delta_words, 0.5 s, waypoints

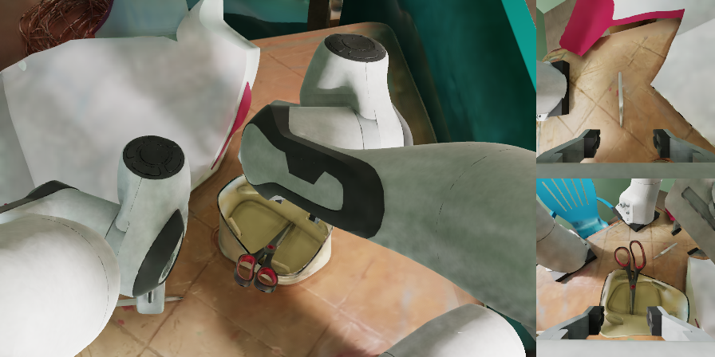R 43 846 299, -19 93 -32, -86 0 50, 45. L -172 923 238, -15 97 -17, -4 17 98, 58. Camera 1053, 0 93 37, 100 0 0

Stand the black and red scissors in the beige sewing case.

R right 0 open 1 L left 1 up 3 away 2 tipright 1 open 2
